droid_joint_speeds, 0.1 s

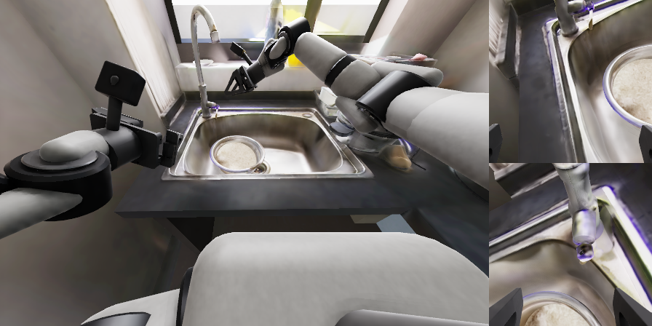R joints -73 7 -33 -63 41 56 -56, 615 113 98, 6 82 -57, 91 -29 -31, 60. L joints -151 121 -127 -142 76 39 11, 325 249 114, 93 -6 -36, -17 -95 -28, 89. Torso joints 320. Base. Camera 65 61 282, 70 0 -72, 0 -100 0

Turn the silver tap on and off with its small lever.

done
